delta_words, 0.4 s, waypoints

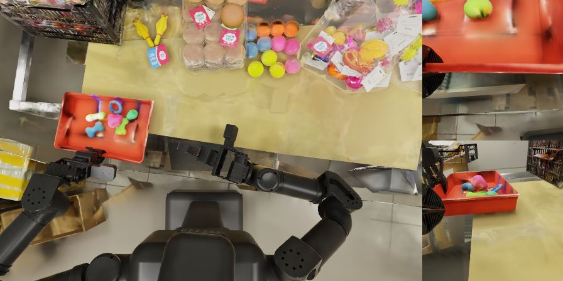R -96 935 36, -83 47 30, 44 88 -17, 0. L -412 1014 9, 6 97 25, -18 25 -95, 3. Camera 1044, 1 100 6, 100 -1 0

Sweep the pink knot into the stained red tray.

R right 0 tipaway 0 L left 3 down 7 away 2 tipaway 0 close 3
